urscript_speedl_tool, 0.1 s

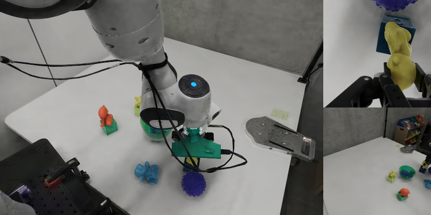R 114 603 452, 11 97 24, -99 8 13, 34. Camera 718, 0 68 74, 100 -1 0

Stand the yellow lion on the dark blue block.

speedl(in_tool([-0.005, 0.001, 0.001, -0.05, 0.01, 0.01]), a=5)
rq_move(254)
